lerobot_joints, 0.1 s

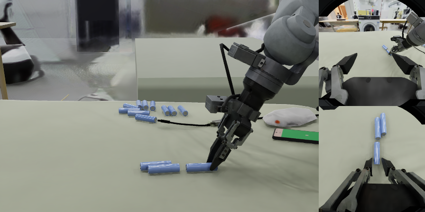R joints 8 74 -74 79 120 -14 54, 574 34 18, 49 9 -87, 18 -98 1, 29. L joints 100 -73 -29 -129 -13 13 -2, 415 207 170, 95 -15 -27, -15 -99 2, 98. Camera 627 888 364, 6 -97 -25, -100 -7 0
{"right_j1.pos": 7.8, "right_j2.pos": 74.0, "right_j3.pos": -73.6, "right_j4.pos": 79.1, "right_j5.pos": 120.5, "right_j6.pos": -13.8, "right_j7.pos": 54.1, "right_grip.pos": 29, "left_j1.pos": 100.1, "left_j2.pos": -72.6, "left_j3.pos": -29.3, "left_j4.pos": -129.4, "left_j5.pos": -13.0, "left_j6.pos": 12.5, "left_j7.pos": -2.4, "left_grip.pos": 100}

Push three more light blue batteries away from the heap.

{"right_j1.pos": 9.2, "right_j2.pos": 72.6, "right_j3.pos": -72.2, "right_j4.pos": 81.6, "right_j5.pos": 122.5, "right_j6.pos": -13.6, "right_j7.pos": 56.5, "right_grip.pos": 69, "left_j1.pos": 100.1, "left_j2.pos": -72.6, "left_j3.pos": -29.3, "left_j4.pos": -129.4, "left_j5.pos": -13.0, "left_j6.pos": 12.5, "left_j7.pos": -2.4, "left_grip.pos": 100}
